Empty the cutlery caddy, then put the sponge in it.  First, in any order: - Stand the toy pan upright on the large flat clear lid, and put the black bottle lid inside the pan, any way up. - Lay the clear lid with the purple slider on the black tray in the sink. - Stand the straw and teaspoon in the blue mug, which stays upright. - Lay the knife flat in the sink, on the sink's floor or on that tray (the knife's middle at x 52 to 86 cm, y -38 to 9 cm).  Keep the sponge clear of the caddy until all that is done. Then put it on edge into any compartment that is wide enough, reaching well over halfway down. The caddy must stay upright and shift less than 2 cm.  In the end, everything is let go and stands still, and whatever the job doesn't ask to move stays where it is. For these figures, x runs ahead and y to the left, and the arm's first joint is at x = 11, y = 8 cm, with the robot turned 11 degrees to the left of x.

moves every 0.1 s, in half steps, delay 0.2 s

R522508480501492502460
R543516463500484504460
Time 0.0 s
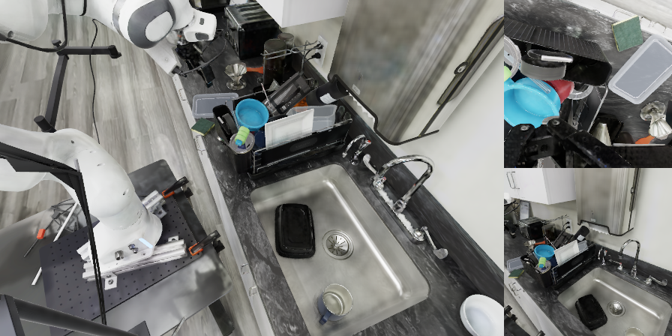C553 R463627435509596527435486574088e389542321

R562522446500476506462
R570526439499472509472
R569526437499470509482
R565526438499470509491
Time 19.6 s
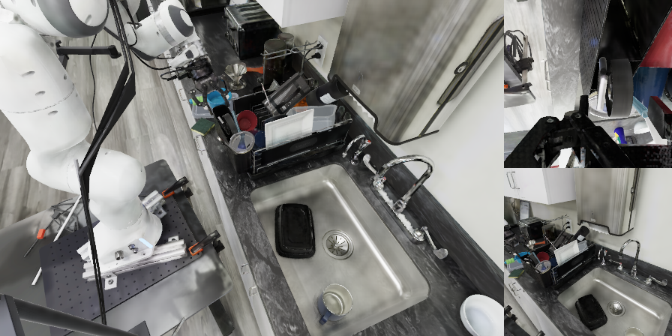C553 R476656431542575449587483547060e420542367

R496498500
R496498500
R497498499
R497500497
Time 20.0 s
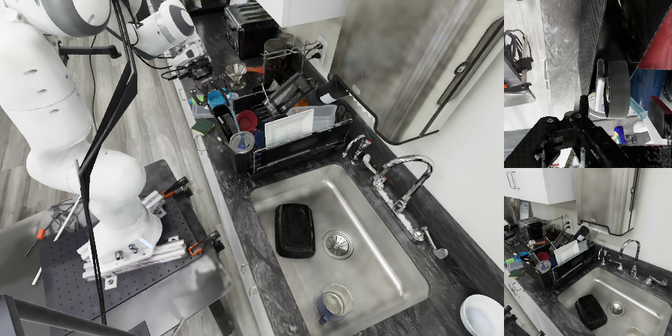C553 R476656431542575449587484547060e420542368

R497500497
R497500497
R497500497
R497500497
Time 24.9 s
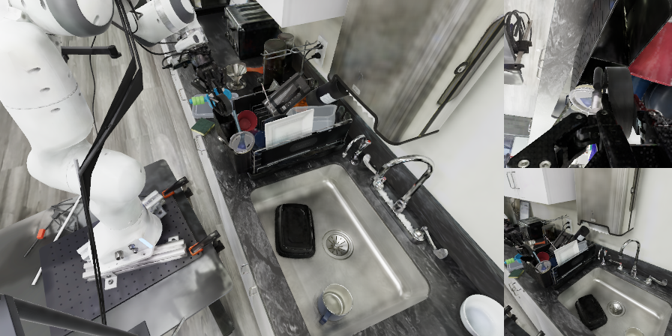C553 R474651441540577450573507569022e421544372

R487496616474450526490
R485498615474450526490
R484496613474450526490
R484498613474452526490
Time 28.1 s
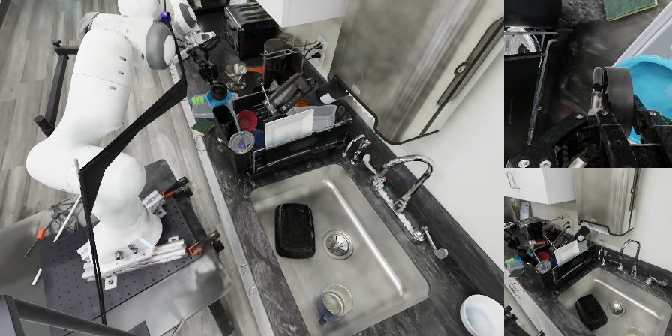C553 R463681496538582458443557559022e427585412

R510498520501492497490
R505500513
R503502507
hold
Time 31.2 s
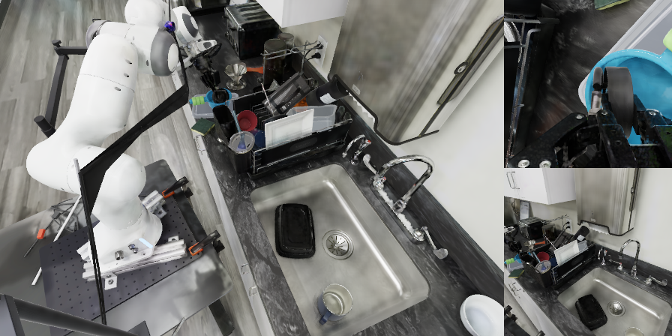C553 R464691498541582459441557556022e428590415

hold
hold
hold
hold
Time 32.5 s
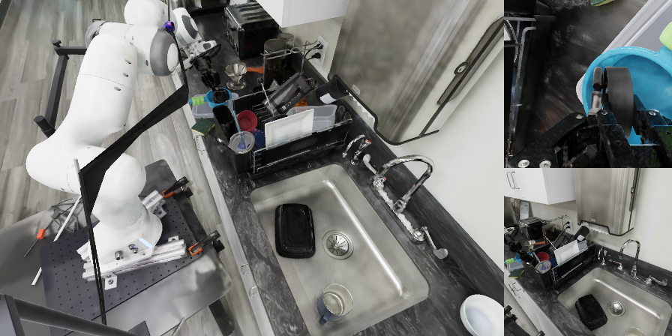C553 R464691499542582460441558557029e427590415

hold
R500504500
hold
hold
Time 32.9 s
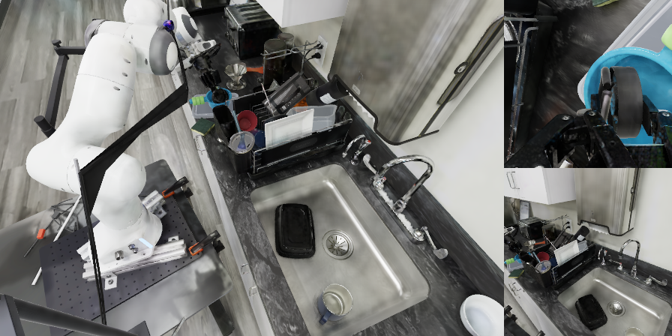C553 R464691498542582460441558557041e427589414

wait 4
R485464515
R468424528
R469400519505514502500
R473386503508526503500
R484392476513536505500
R494400459514542507500
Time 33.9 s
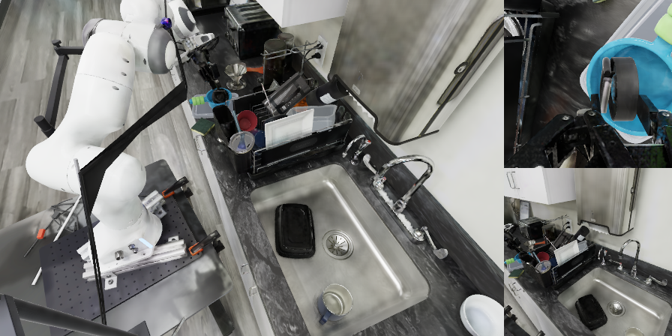C553 R463681502541583462444556561041e427587413

R503412440514546507500
R506418426515548509500
R504432412516550508500
R503442403518550508500
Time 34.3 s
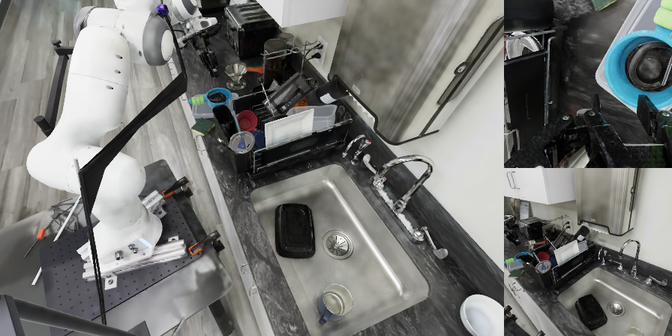C553 R465665497531588463460547579041e429575406

R503458397520548507500
R501472393522546506500
R501484389522544506500
R500492385522544506500
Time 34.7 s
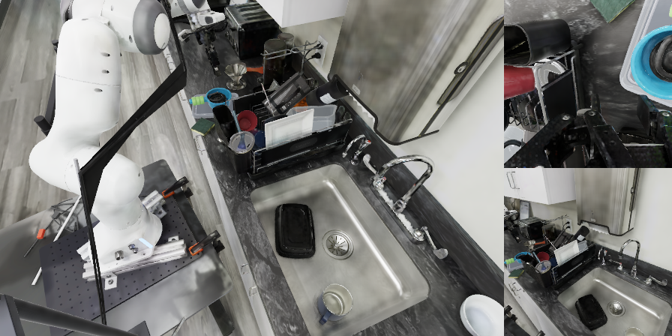C553 R469659487522592466478539590041e431564397

R500494385522544506500
R501494387522544506500
R501494389522542506500
R500492392522542506500
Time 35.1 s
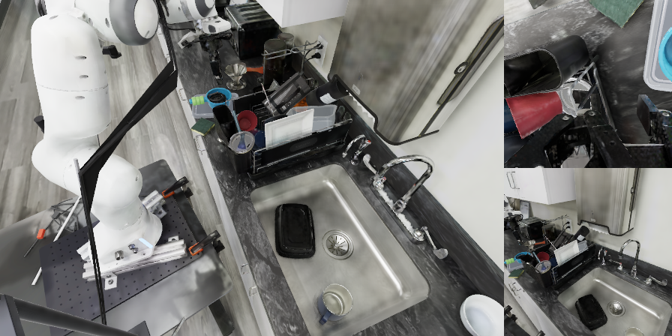C553 R472659472513595472498529596041e431552383

R500492396524542505500
R502490400524542505500
R502490402523544503500
R502490406523542503500
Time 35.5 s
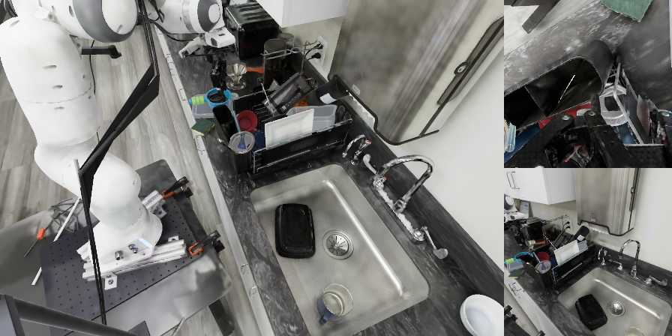C553 R475660457507598479519519596041e428544370

R497490434519530503500
R495500446519530503500
R492508460519530503500
R494514466519530505500
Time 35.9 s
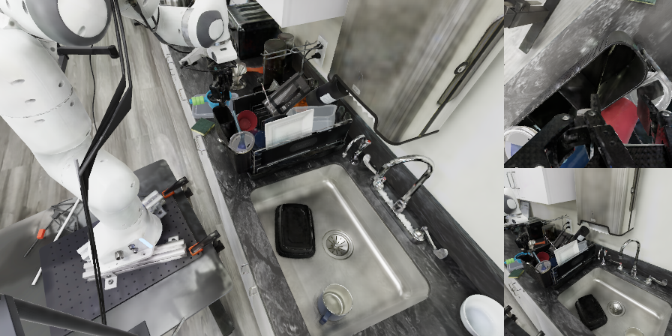C553 R477660445504599487536511593041e424540360

R495508478515522505500
R495508489512518504500
R496508500510516502500
R493510505510514502500
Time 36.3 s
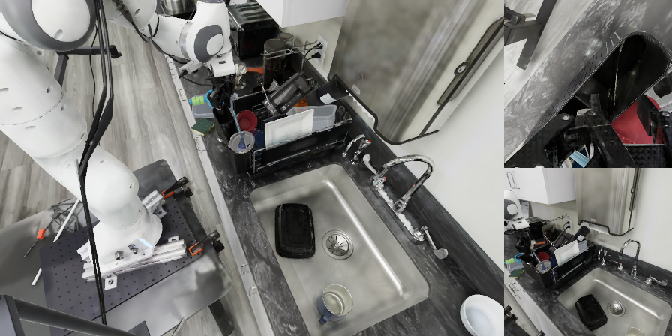C553 R478664439502600493547505588041e422539355

R494510507510514502500
R497510508510512502500
R499510509510512502500
R499510509508512503500
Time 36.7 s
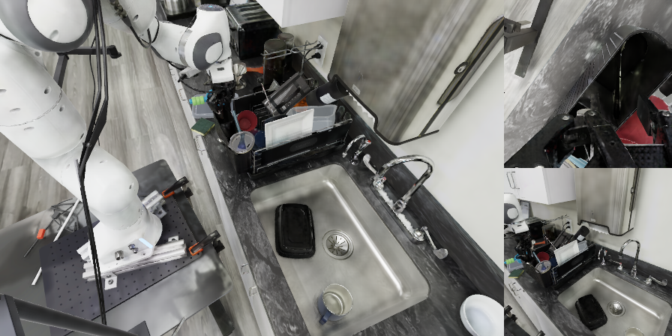C553 R477667438502600496553503585041e422538355

R499504509508510503500
R498500512506506504500
R499496513504504505500
R500494515
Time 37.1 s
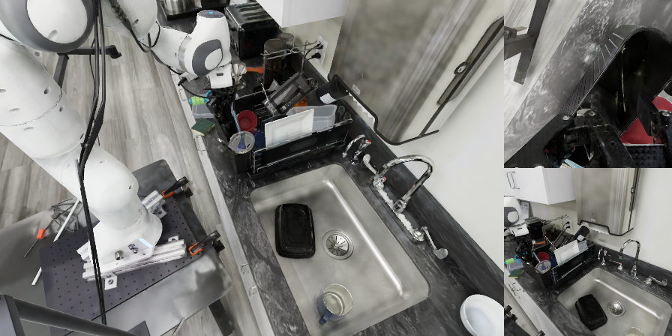C553 R477669437501600498556501583041e422538354

R500492515
R500492515
R502492514
R503494512
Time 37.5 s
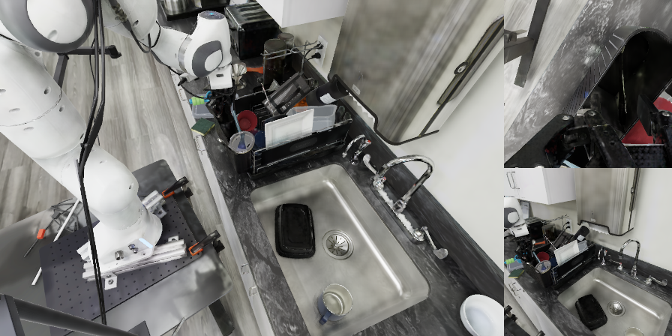C553 R477669438500600499558501581041e422538354

R501496508
R500498504
hold
hold
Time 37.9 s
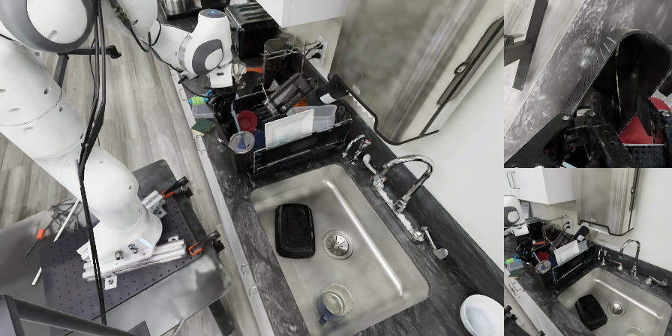C553 R477668439500600501558500581041e422538354

hold
R499504498
hold
hold
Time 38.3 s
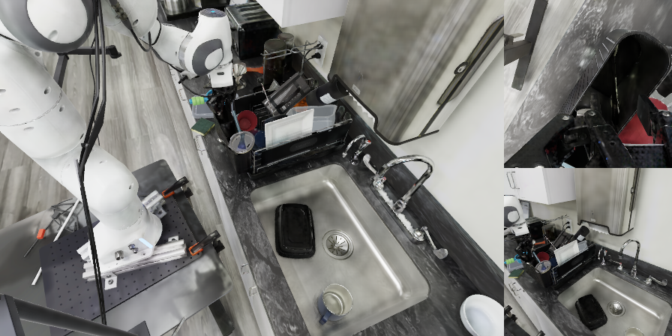C553 R477668439500600501558500582041e422538355

hold
hold
hold
hold
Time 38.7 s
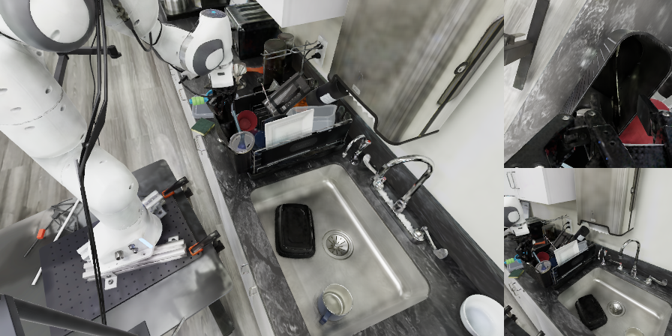C553 R477668439499600500557501582041e422539355

hold
R500500500502500499473
R500500500502500499473
R500500500501500497476
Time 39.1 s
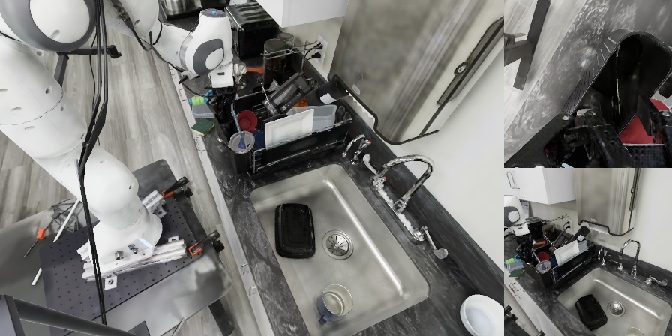C553 R477668439499600500557501582033e422539355

R500500500501500497486
R500500500501500497495
hold
hold
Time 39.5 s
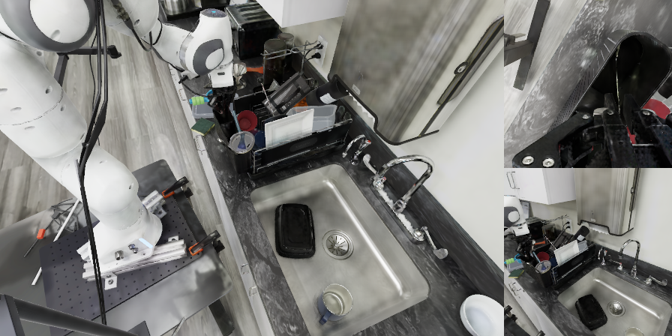C553 R477668439499600500557501582014e422539355

hold
hold
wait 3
R503516497
R503530497
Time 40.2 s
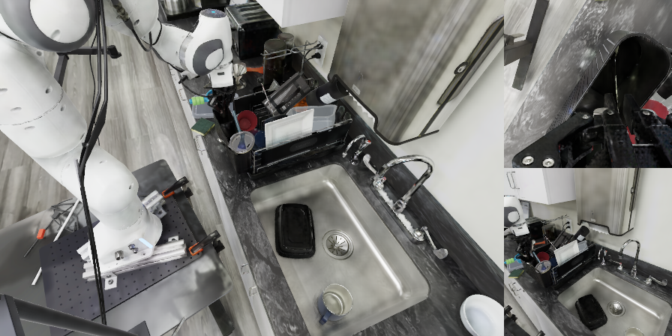C553 R477668440499600500557500582014e422539355

R505538496
R506542498
R509540501
R510534502
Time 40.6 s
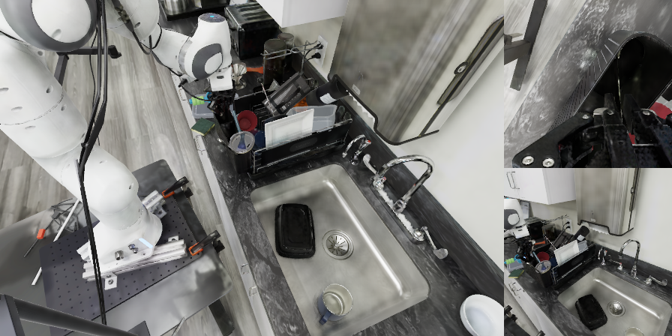C553 R477672439500600501557499582014e423539356

R512530502
R512528502
R511528500
R511526500
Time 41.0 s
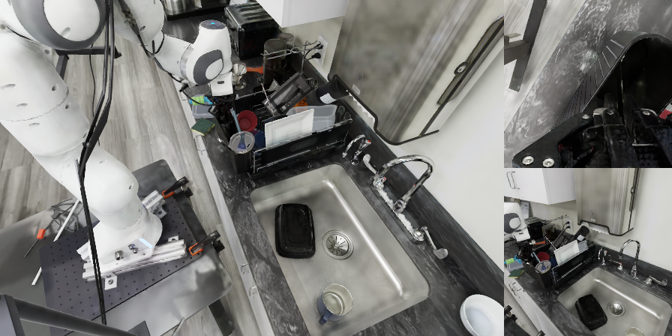C553 R477675439500600501557499582014e425540358

R511520500
R511516500
R511510500
R511508500
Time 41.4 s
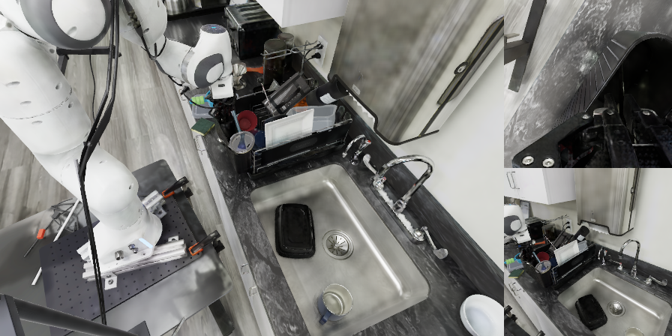C553 R477678439500600501557499582014e426540360

R511508500
R509508501
R509508501
R507506501
R507506501
R507506501
R507506501
R507506501
R507506501
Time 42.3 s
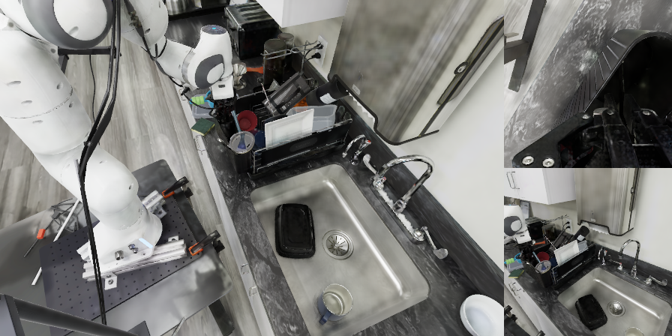C553 R477678439500600501557499582014e426540360

R507506501
R506506500
R506506500
R506506500
R506506500498500501486
R506506500498500501486
R506506498498500501488
R501506493
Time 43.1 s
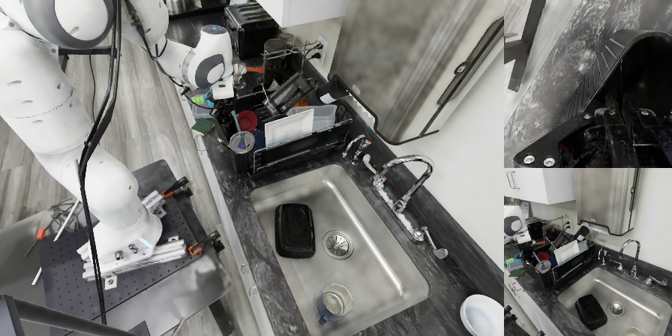C553 R478678440501600501557499582002e426540360

R501504491
R501504491
R501504491
R501504491
R501504491
R501504491
R501504491
R501504491
R501504491
R501504491
R501504491
R501504491
R501504491
R501504491
R501504491
R501504491
R501504491
R501504491
R501504491
R501504491
R504496490506492489500
R508486488515486479500
R508486488517486478500
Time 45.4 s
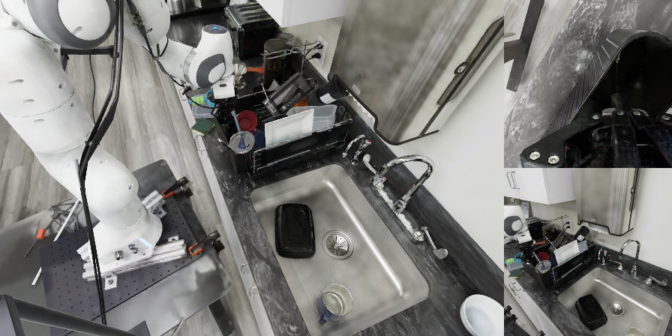C553 R478678440501600501556498583000e426540360

R506484484516490480500
R506484484510494487500
R506484484506498493500
R506484484
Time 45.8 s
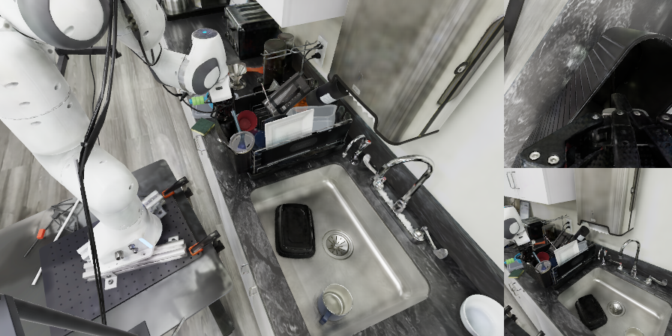C553 R478678441510599508550488586000e425540359

R506484484
R506484484
R506484484
R506484484
R506484484
R506484484
R506484484
R506484484
R506484484
R506484484
R506484484503500497514
R506484484503500497514
